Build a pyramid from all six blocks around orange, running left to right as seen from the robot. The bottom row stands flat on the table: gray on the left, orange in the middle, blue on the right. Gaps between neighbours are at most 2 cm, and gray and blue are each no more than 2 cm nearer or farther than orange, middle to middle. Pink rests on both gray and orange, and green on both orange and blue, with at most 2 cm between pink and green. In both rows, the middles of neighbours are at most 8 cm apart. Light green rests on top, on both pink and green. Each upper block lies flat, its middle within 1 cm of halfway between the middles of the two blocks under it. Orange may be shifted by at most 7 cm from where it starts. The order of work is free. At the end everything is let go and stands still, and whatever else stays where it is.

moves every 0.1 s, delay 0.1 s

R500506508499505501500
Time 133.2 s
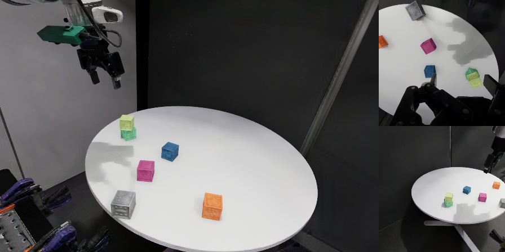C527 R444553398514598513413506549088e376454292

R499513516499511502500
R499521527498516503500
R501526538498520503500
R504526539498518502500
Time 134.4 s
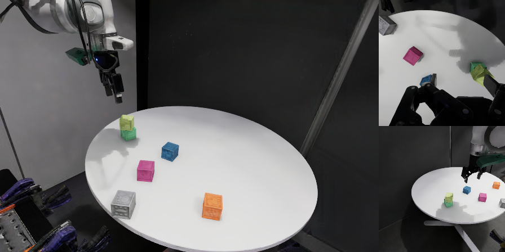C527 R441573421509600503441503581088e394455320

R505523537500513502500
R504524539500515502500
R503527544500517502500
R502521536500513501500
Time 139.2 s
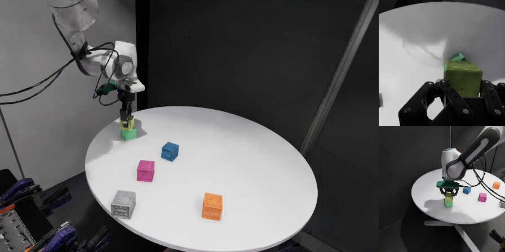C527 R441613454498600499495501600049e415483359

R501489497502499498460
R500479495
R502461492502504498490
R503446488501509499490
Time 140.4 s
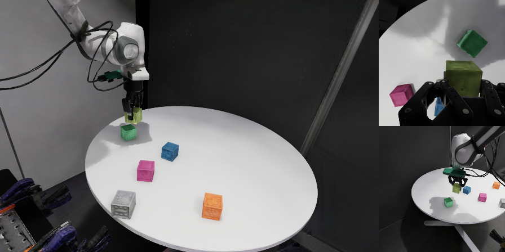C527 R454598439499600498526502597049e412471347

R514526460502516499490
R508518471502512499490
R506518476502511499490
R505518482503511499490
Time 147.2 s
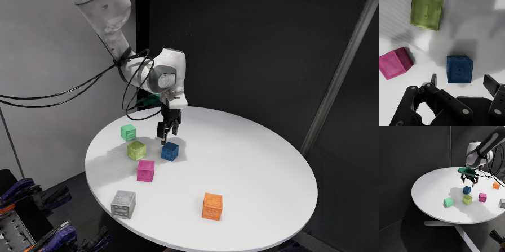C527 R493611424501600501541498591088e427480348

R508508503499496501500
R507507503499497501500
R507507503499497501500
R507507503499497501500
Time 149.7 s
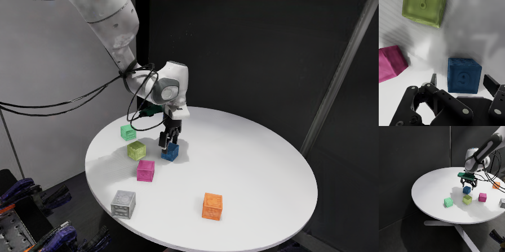C527 R493623423498600499538502592085e432487352

R506512507501501498460
R506507507501501498460
R505505505501501498460
R503505503501501498460
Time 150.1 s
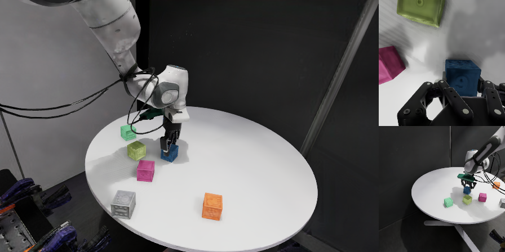C527 R494625424498600499538502592049e432488352

R503506503501501498460
R503506503501501498460
R501495501501501498460
R500484499
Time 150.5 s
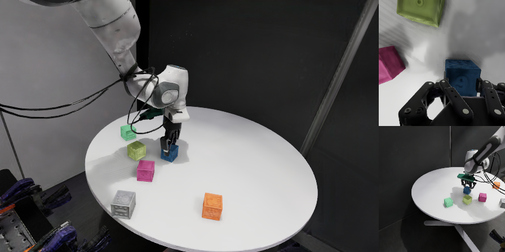C527 R494624424498600499538501592049e432488352

R503465494501502498490
R505448489501503498490
R514440474500504499490
R523438462500505499490
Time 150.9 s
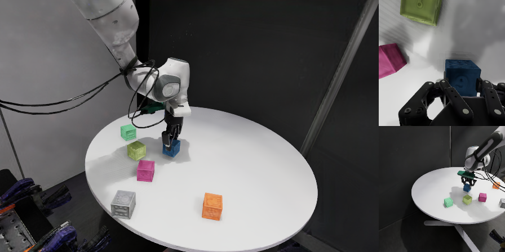C527 R496614424499600501540500592049e430483349

R527453453500505500490
R527469450500504500490
R524483451499503500490
R515493464
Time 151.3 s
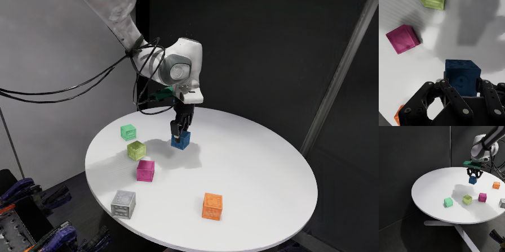C527 R506601411500600501544500590049e429476342

R514498466499501500490
R516499465500502500490
R520499460
R518498466
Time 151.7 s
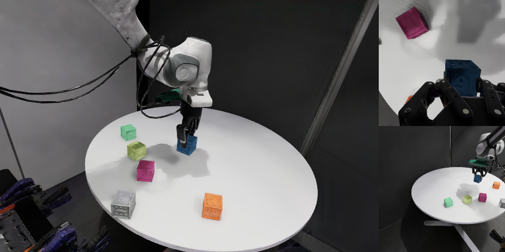C527 R511600401499600500546500589049e430475338

R519498465500502499490
R520498464
R522499461500502499490
R518499468
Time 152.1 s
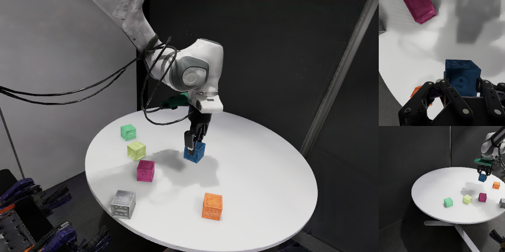C527 R518600391499600500548501588049e432474335

R519499466501502499490
R520499465
R523499461500502499490
R519499468
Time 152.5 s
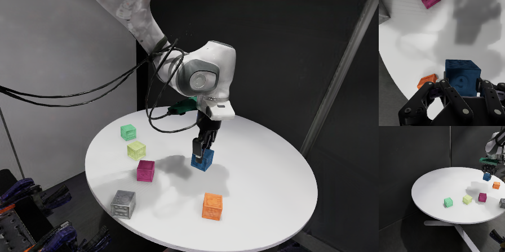C527 R524600381499600500550500587049e434474332

R521500467500502499490
R522500467
R526500463500502499490
R523500470
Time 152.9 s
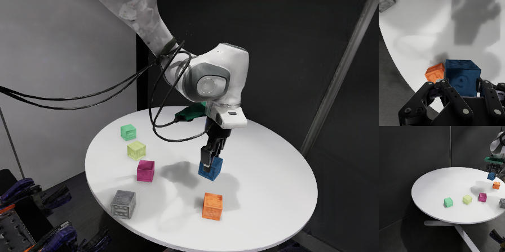C527 R530600371499600500552500585049e435474329

R525502469500502499490
R527504469500502500490
R531506465
R527507471500502500490
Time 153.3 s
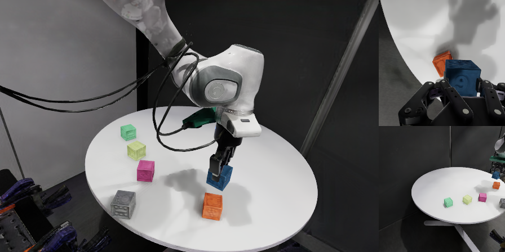C527 R535599361499600501554500584049e437475326

R527511473
R525513476500502500490
R523514479
R522513481
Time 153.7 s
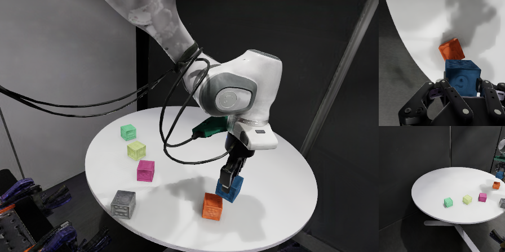C527 R541601353499600501556499583049e440477324

R520512484499501499490
R517512488
R514513492
R513513494
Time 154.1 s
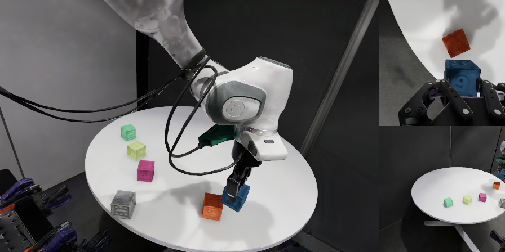C527 R544603349499600501557500582049e443479323

R513514494499501499490
R513514493
R514514493
R513512494
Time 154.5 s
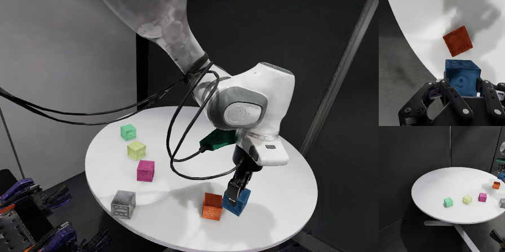C527 R544605347498600501558501582049e444480324

R513510496
R512507497
R511506498
R511505498
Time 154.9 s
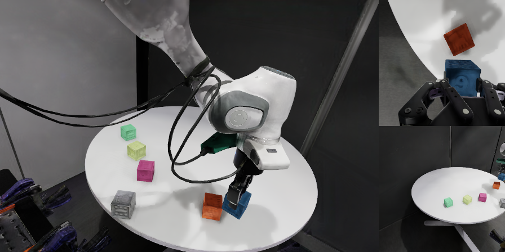C527 R545606347498600501558501581049e445481324

R511505497
R510505498
R507505498
R504503500
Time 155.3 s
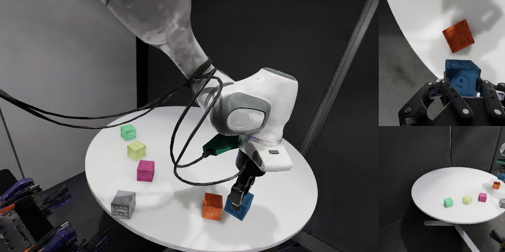C527 R547607346499600500558500582049e446482324

hold
hold
R499498500
R498499500
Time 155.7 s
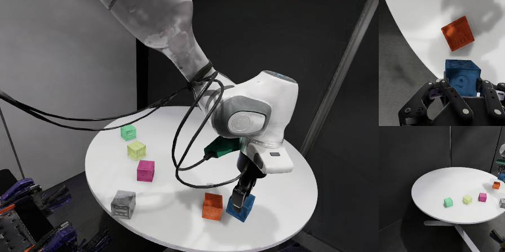C527 R548608346500600500558500582049e447484324

R498499500
R498499500
R498499500
R498499500
R498499500
R498499500
R499508500
R499516501
R499531501
R500544501
R498547501
R497545502
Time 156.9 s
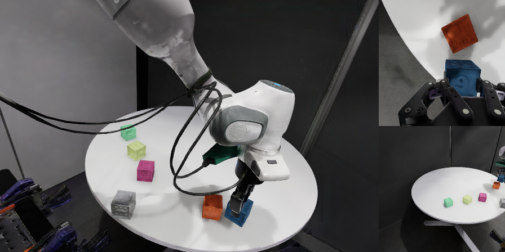C527 R547616346499600500558500582049e449486325

R497531503
R497518504
R498507504
R499502504
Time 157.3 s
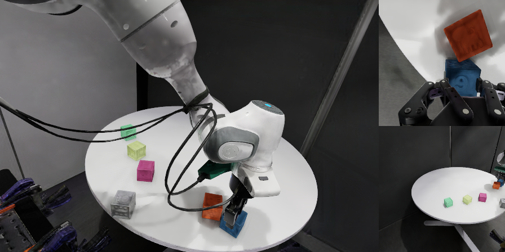C527 R546624346499600500558501582049e451490326

R499501503
R499501503
R499502503
R499503503
R499503502501501500539
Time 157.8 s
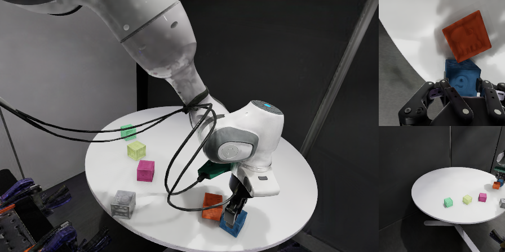C527 R546624347500600500558500582049e451491326

R499503500500501500539
R499502499500501500539
R499501499500500500531
R497491498500500500522
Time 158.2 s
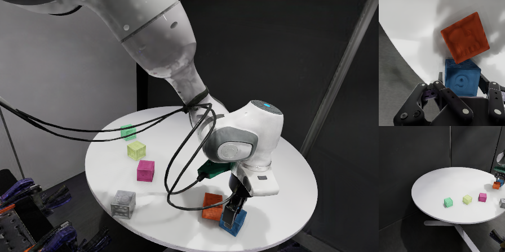C527 R546624347500600501558500582076e451490326

R494480497500500500512
R491461497500498500500
R487444497500495501500
R471436498499491501500
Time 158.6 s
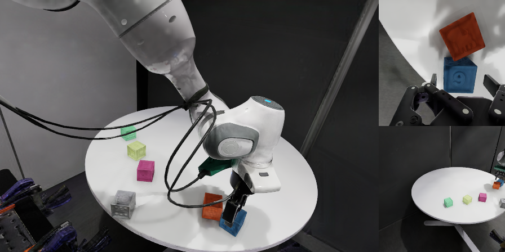C527 R547618348501600502557498582088e448486325

R457434499499489502500
R444449498498489502500
R436464497497489502500
R434477496497490502500
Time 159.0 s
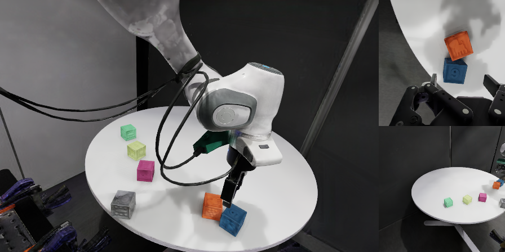C527 R538603350501600503549497587088e439475323

R449486494497492502500
R452491495498492501500
R453493495498492500500
R448494496498491499500
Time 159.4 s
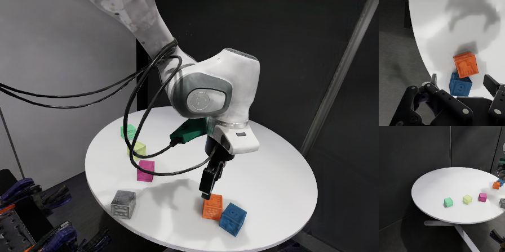C527 R524600350498600502542499591088e431468321

R458494497499493499500
R456494498499493499500
R454495497499492499500
R450497497499491498500
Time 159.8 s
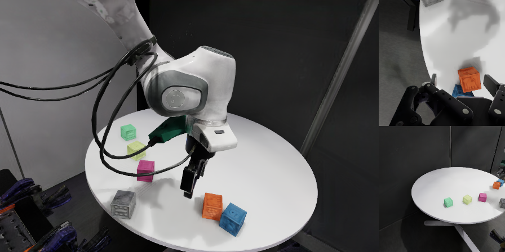C527 R512601351498600502536499593088e424463319

R459497497499493498500
R458499498499493499500
R456500498499492499500
R452503499499491499500
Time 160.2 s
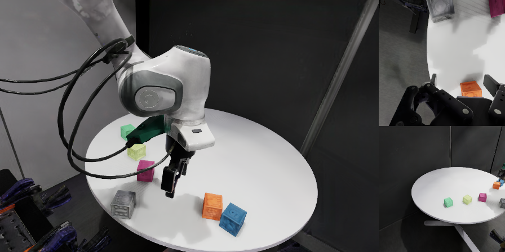C527 R500602351498600501530499595088e418460317

R461501499499492498500
R460503499499492498500
R459504499499492498500
R455507499499491499500
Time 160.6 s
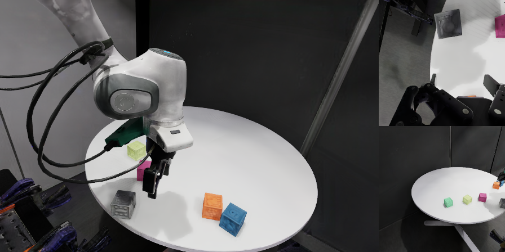C527 R489605352498600501523499597088e414458316

R464505499499493499500
R466505499499492499500
R471505499500492498500
R472505500500492498500
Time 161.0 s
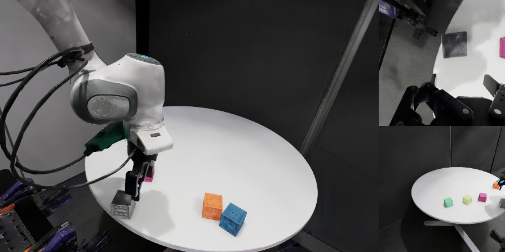C527 R478609352498600501517500599088e411457316

R475505500500493499500
R480502500500495499500
R484501500500495499500
R487500500500495499500
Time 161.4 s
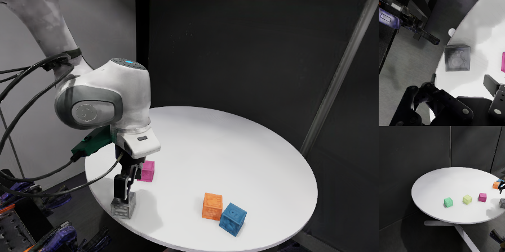C527 R472611352498600501512500599088e410457316

R488500501500495499500
R489500501500496499500
R489500502500496499500
R490500502500496499500
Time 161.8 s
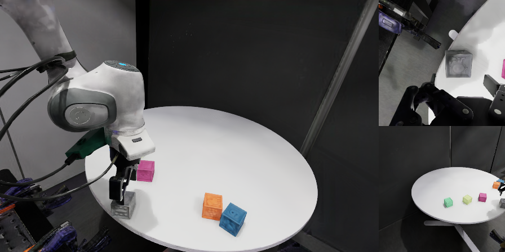C527 R469613352498600501509500600088e410457316

R491499501500496499500
R494498501500497499500
R496497501
R498496501
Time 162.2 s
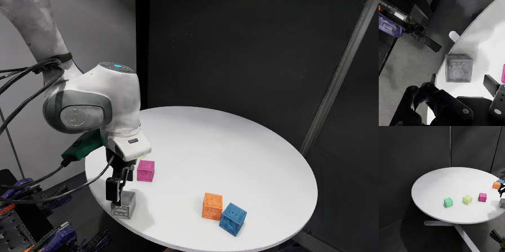C527 R467614352498600501507500600088e409457316

R498496501
R498496501
R498496501
R499497500
R500498500
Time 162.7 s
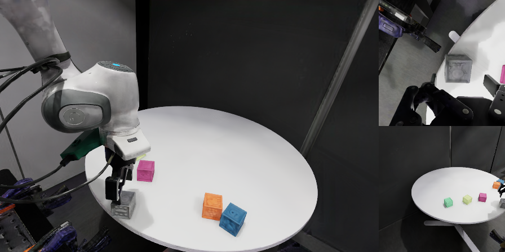C527 R466613352499600501506499600088e409457316

hold
hold
hold
hold
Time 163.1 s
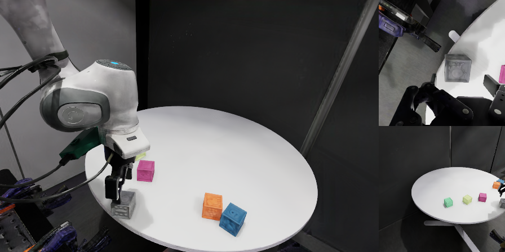C527 R466612353499600501505499600088e409457316

R502508501
R503516502499502500500
R503528502
R503539502
R503542502
R504541502
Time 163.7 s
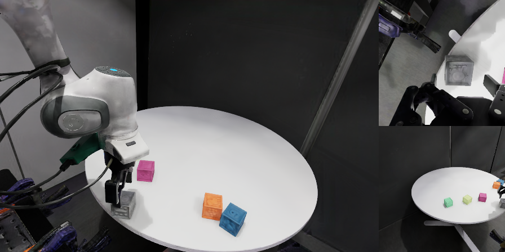C527 R466618352500600501505499600088e413459319

R505533504499502501460
R507524505500502501460
R506515505500502500460
R505508505500502500460
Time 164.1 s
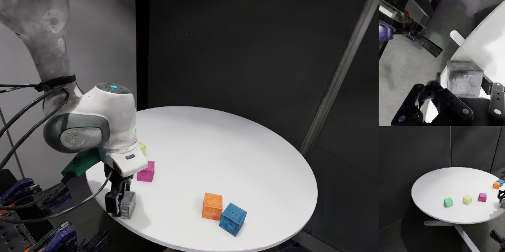C527 R466625352500600500505500600064e419462323

R503503504500502500460
R502501503500502500460
R502502502500502501460
R502502502500502501460
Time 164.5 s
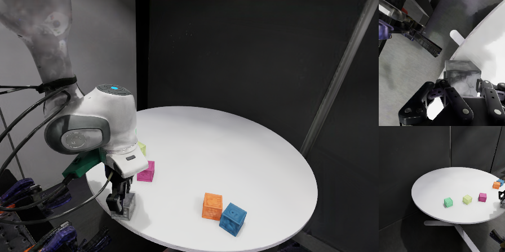C527 R466625352500600500505500600049e420462324

R500492501500502501460
R498483500
R501465500500505501490
R503451501500509501490
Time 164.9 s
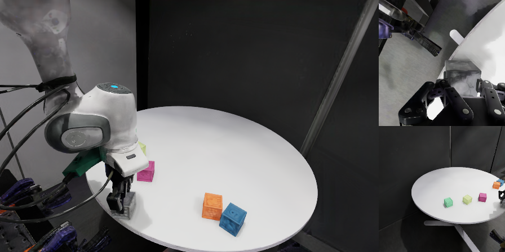C527 R467623352500600500506500600049e417461321

R518441506500513501490
R530438511500516500490
R540452514500516500490
R546467515499515501490
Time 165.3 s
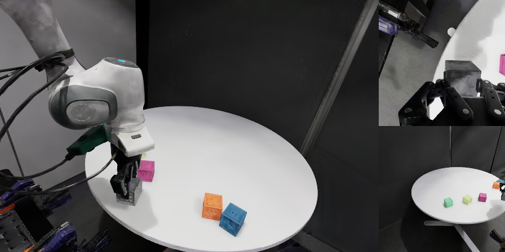C527 R473606354501600501518498598049e408456315

R545483514499513502490
R547496514498513503490
R549505515498513503490
R549510515498513503490
